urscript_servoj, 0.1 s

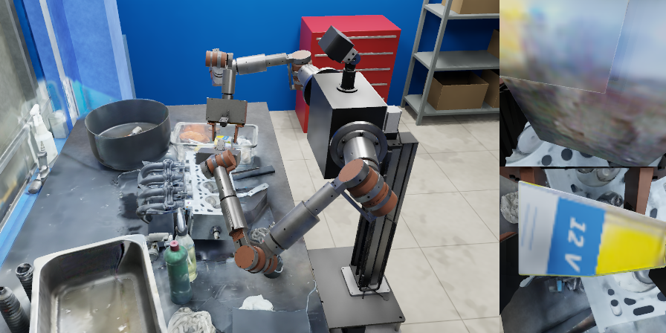R joints -9 73 42 -99 79 101 11, 380 -48 302, 13 46 -88, 96 -26 0, 72. L joints -136 -73 143 -106 -83 51 30, 384 -28 259, -22 -91 -35, -97 23 0, 61. Camera 426 1314 1107, -8 -82 -56, -99 10 0
servoj([-0.1621, 1.2756, 0.7308, -1.7197, 1.3753, 1.7548, 0.1980]) # right
rq_move(0) # right
servoj([-2.3720, -1.2746, 2.5000, -1.8484, -1.4481, 0.8970, 0.5309]) # left
rq_move(39) # left

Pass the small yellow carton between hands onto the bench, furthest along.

servoj([-0.1536, 1.2726, 0.7348, -1.7206, 1.3848, 1.7604, 0.2010]) # right
rq_move(3) # right
rq_move(45) # left
